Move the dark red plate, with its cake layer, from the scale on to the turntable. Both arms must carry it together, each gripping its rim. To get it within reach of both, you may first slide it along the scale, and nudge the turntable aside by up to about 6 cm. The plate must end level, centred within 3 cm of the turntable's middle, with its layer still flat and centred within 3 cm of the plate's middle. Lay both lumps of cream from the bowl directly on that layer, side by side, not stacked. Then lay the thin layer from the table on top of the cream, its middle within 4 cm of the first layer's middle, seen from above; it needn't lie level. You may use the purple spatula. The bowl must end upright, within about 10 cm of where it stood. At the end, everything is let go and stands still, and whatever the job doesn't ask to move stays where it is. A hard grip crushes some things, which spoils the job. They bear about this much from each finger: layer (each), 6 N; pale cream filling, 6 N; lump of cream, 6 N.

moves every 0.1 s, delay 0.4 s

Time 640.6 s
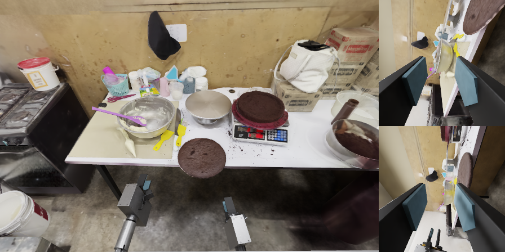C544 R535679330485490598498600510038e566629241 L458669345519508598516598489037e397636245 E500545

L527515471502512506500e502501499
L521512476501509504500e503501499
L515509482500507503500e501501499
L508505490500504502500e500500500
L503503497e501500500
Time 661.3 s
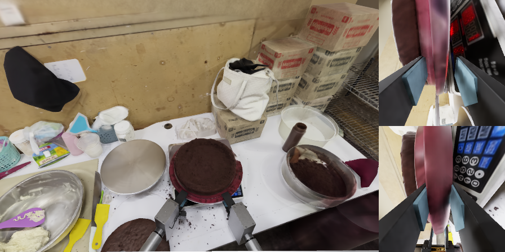C544 R534680335465508593504600493025e597634235 L493680336551510585496599491037e411635254 E500545

L501500502
L501500502
hold
hold
hold
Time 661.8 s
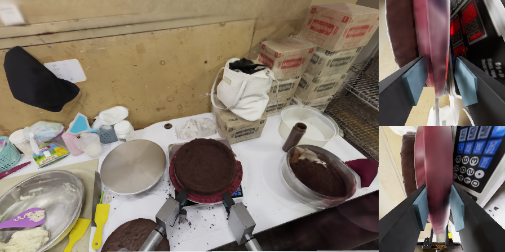C544 R534680335465508593504600493025e597634235 L494680337552510585495600492037e412634255 E500545

hold
L500500500500500500474
L500501500500499500474
L500500500500500500488
L500500500500500500492
L499500501500500500492
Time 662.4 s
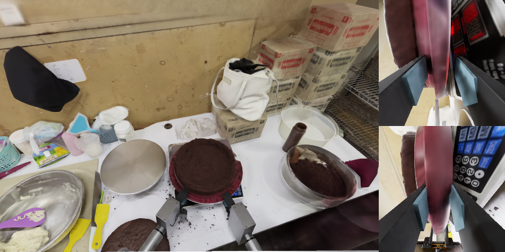C544 R534680335465508593504600493025e597634235 L494680337552510585495600492023e412634256 E500545

L500501500500500500492
hold
hold
hold
hold
